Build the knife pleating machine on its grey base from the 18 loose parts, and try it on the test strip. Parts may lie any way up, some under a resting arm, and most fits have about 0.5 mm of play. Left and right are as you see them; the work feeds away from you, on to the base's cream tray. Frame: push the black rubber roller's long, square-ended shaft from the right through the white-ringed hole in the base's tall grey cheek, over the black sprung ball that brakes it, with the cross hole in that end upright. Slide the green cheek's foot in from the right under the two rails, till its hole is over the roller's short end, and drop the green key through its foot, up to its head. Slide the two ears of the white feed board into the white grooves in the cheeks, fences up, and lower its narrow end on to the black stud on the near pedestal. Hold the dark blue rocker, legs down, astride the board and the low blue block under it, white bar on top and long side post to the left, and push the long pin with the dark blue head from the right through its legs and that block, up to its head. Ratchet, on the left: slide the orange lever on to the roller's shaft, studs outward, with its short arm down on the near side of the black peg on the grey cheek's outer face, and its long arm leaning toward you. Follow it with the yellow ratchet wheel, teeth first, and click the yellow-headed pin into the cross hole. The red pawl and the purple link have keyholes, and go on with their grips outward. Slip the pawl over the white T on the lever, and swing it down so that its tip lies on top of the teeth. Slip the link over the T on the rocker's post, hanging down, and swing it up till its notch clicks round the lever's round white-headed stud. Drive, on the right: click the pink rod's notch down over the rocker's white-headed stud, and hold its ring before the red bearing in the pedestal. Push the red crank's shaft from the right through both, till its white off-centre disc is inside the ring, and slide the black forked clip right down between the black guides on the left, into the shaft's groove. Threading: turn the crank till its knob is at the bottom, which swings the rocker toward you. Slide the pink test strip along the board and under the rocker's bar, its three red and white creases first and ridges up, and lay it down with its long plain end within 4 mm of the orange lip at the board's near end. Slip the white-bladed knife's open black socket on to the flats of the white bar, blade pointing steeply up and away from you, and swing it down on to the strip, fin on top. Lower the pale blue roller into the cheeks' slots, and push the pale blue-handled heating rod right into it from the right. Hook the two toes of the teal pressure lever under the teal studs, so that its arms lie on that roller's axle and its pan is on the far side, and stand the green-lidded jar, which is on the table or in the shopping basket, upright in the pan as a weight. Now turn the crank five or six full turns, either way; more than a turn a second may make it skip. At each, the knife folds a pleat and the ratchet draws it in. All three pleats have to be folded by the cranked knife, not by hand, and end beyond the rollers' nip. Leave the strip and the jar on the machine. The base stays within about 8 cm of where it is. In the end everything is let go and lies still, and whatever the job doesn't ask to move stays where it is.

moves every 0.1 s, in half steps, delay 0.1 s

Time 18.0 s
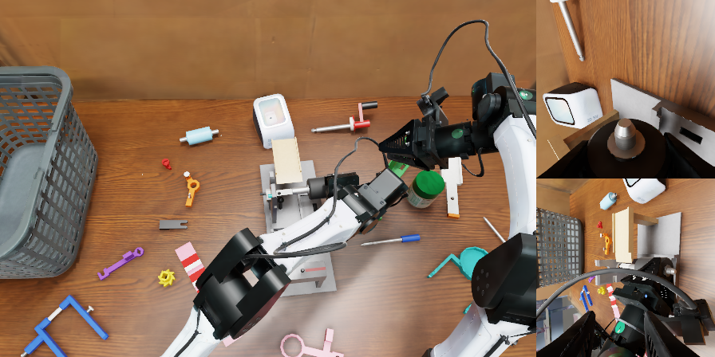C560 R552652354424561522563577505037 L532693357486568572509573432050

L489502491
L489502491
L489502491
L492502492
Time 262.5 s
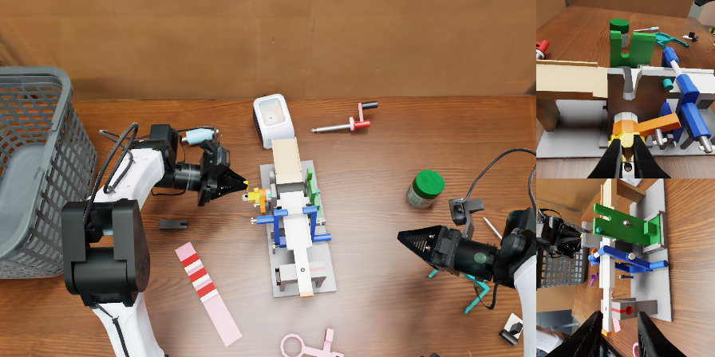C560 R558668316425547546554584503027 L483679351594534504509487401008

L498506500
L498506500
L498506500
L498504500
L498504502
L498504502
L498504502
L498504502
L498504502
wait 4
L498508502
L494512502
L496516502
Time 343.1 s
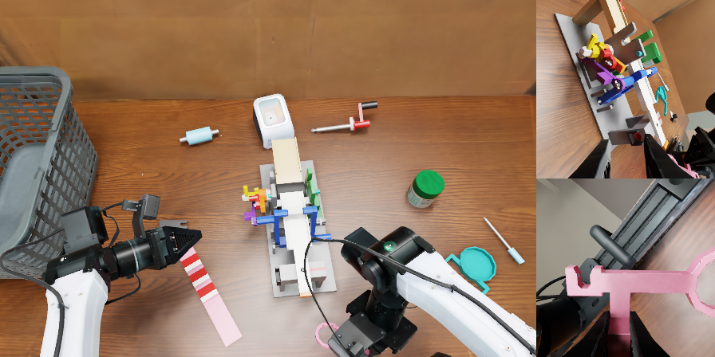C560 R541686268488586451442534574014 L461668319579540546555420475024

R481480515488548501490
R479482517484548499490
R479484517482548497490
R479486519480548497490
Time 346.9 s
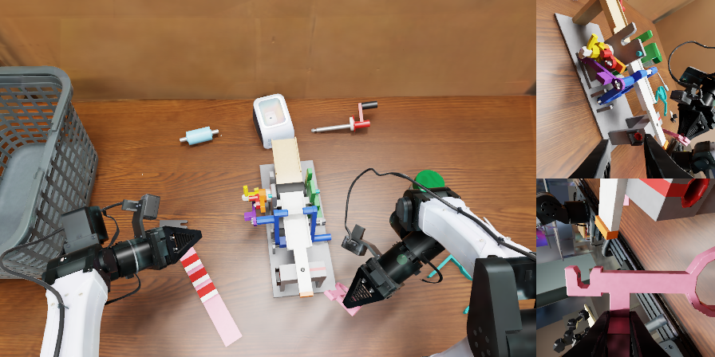C560 R532683290428551453548586518014 L461668319579540546555420475024

R498498538464538496490
R498498538462538498490
R500498540462538498490
R502500542460538498490
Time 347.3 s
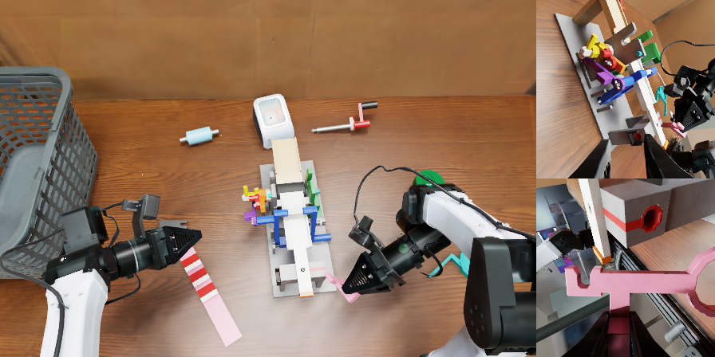C560 R532683296420543459551586492014 L461668319579540546555420475024

R504500542460538500490
R504500544460538500490
R504500544460536500490
R506500544460536502490
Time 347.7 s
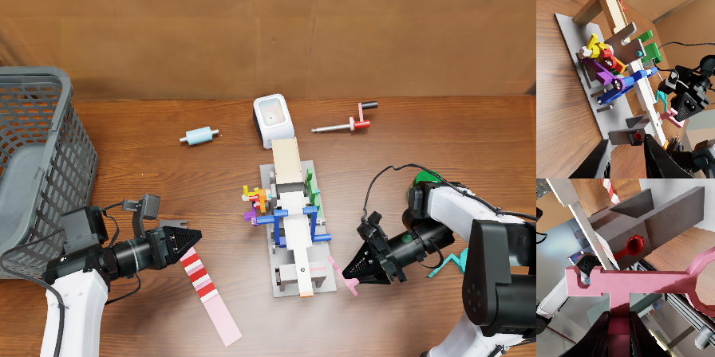C560 R533683302413536467547581466014 L461668319579540546555420475024

R508502544458536504490
R508504546456536504490
R509502548458534504490
R511502548456534506490
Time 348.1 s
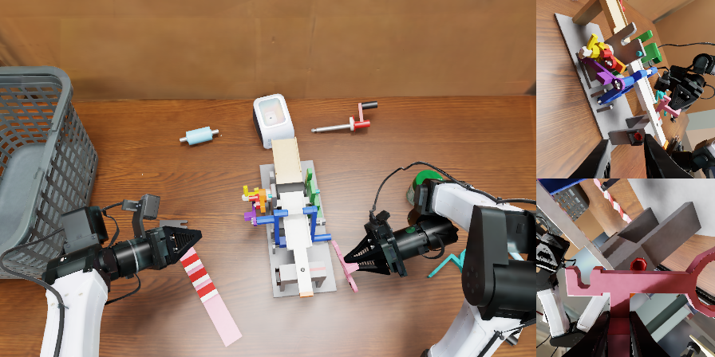C560 R534684310407529477537573442014 L461668319579540546555420475024

R513502547456534508490
R513504547456534508490
R509504552458532510490
R507502554457532512490
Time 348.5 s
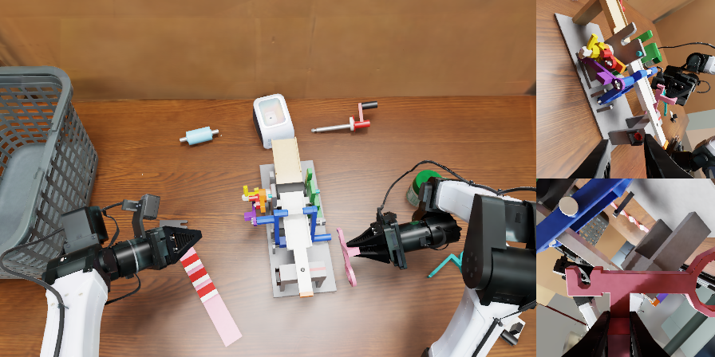C560 R536684317403521488523559423014 L461668319579540546555420475024

R492502542467524512490
R480500529476516509490
R475500515486510507490
R472500505490504505490
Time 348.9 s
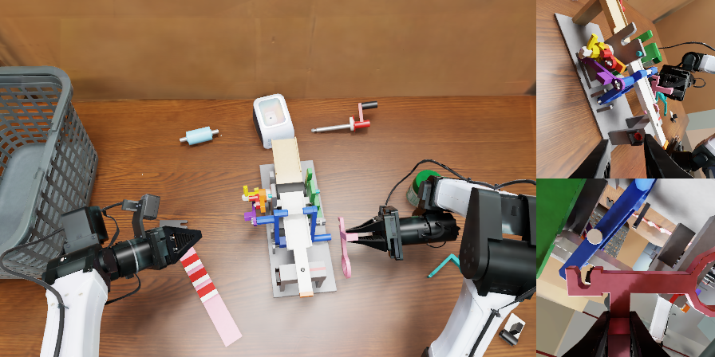C560 R535684324401516497511550414014 L461668319579540546555420475024

R474498497492500502490
R474498491492500502490
R475498487
R473494483494498500490
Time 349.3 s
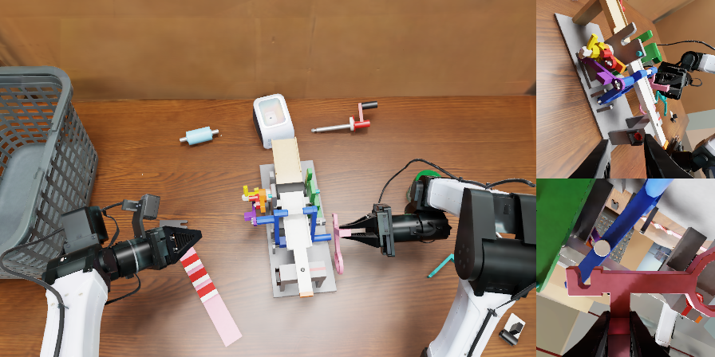C560 R532686325401514498509548413014 L461668319579540546555420475024

R475490483
R477488483
R479490483494500500490
R479492483
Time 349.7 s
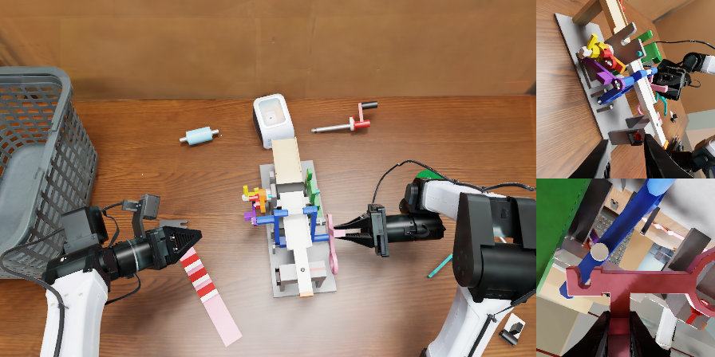C560 R529686325401515498509550414014 L461668319579540546555420475024

R479490481492498500490
R481490481490498501490
R481494483494498500490
R483494483
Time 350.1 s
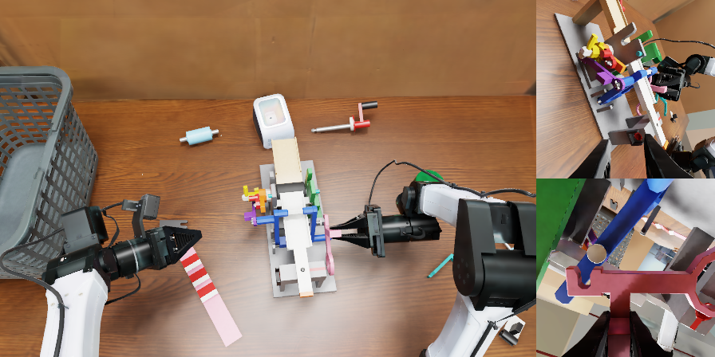C560 R528686325401515498509548413014 L461668319579540546555420475024

R481492483494498502490
R481492483
R485492483
R487492481
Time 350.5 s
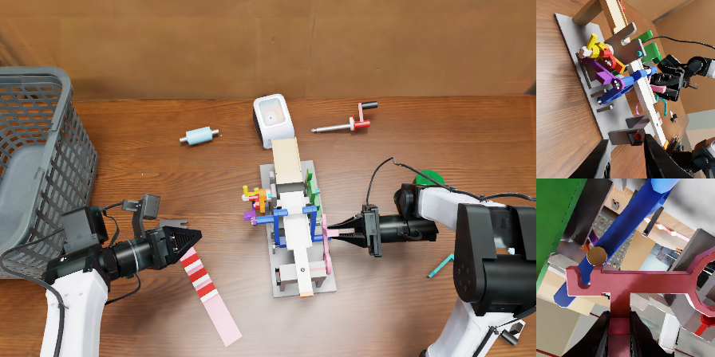C560 R526685325401514498508547412014 L461668319579540546555420475024

R489494481
R491494482
R491494482
R493494486
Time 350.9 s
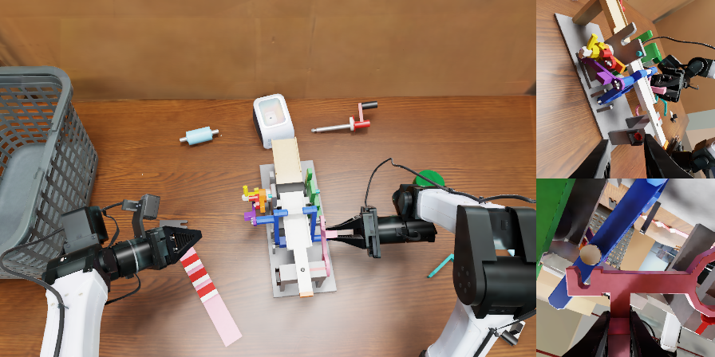C560 R525685324401514497509545411014 L461668319579540546555420475024

R496496494
hold
hold
hold
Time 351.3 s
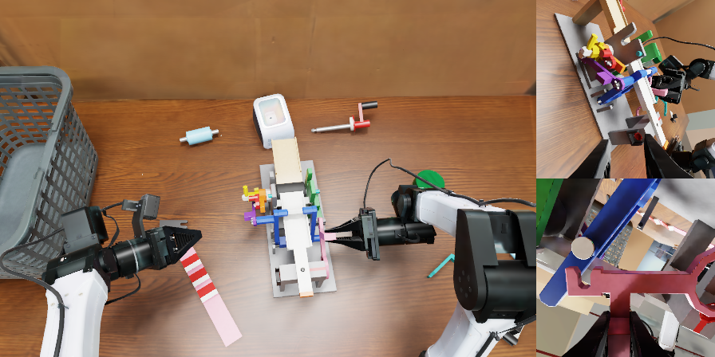C560 R525685323401514497510546412014 L461668319579540546555420475024

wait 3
R500502500
hold
R500502500498498502490
R500504500
R498506508504498504490
R499508512506498504490
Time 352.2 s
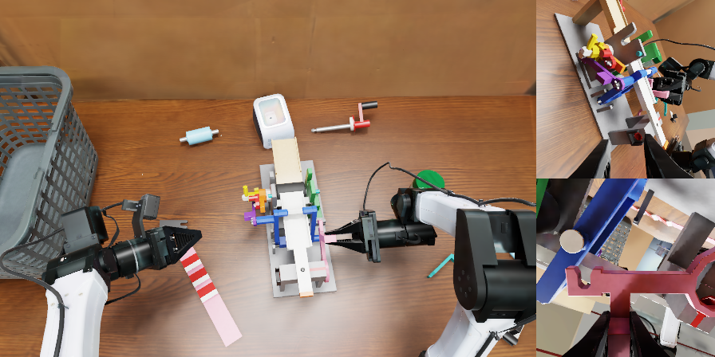C560 R525685322401513496510545411014 L461668319579540546555420475024

R498508508
R500506506
R500506508
R500506508498498502490
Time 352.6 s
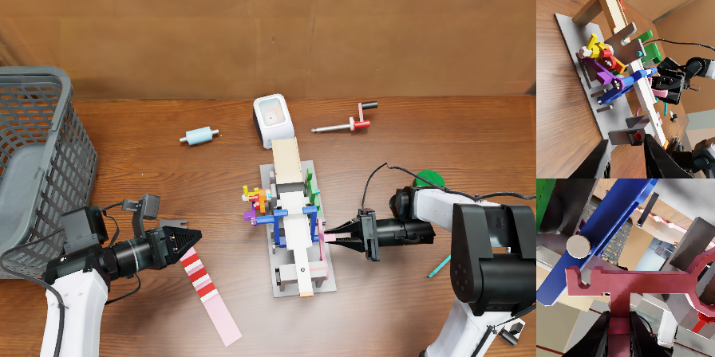C560 R524685322401512496510547412014 L461668319579540546555420475024

R498508506
R500510506
R500506506
R500506506
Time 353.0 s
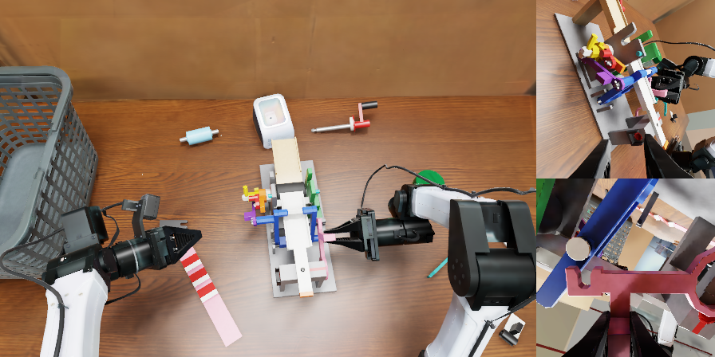C560 R524685323401511495510547412014 L461668319579540546555420475024

R500506506
R500506502
hold
hold
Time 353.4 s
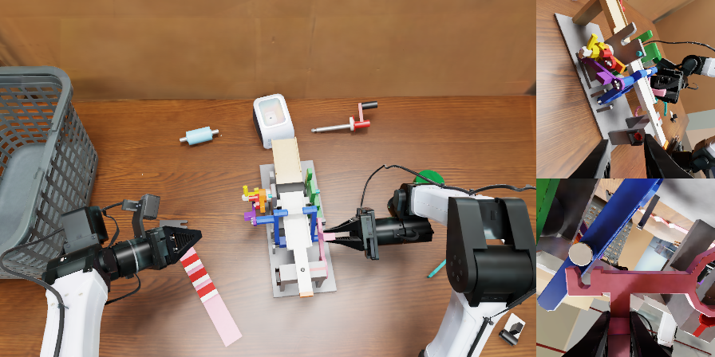C560 R524686323401511495510547412014 L461668319579540546555420475024

hold
hold
R500504504
R500510506
R500514506
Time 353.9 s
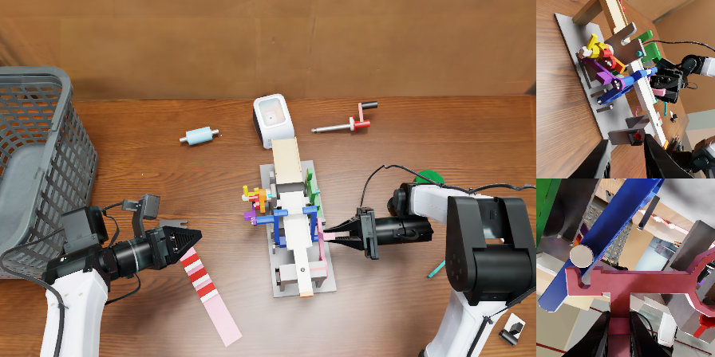C560 R524686324401511495510546412014 L461668319579540546555420475024

R498514506
R498510506
R500504504
hold
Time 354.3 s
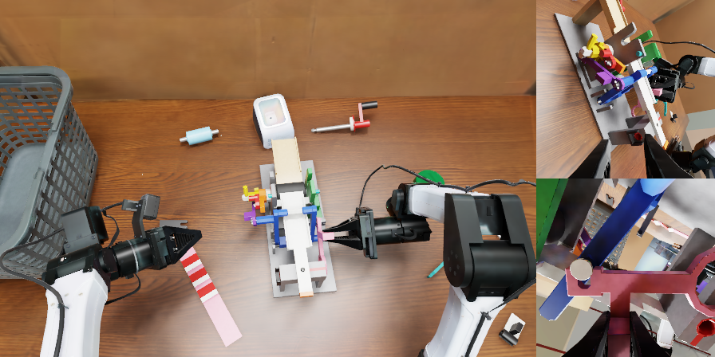C560 R524688324401511495510547412014 L461668319579540546555420475024

hold
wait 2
R500504502
R500506504
R500510506498500498490
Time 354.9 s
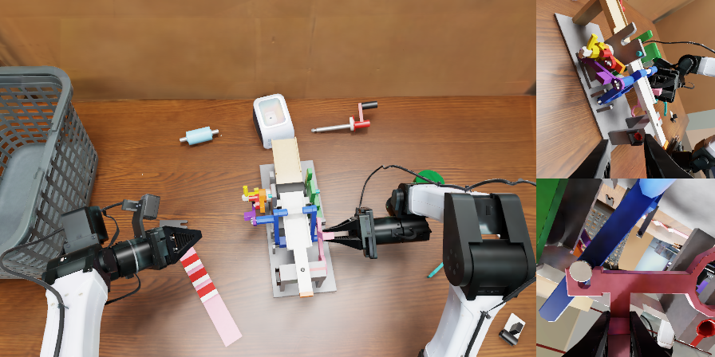C560 R524688325401511495510546412014 L461668319579540546555420475024

R500512506
R502514504494500494490
R504520502494500494490
R506520500492500494490
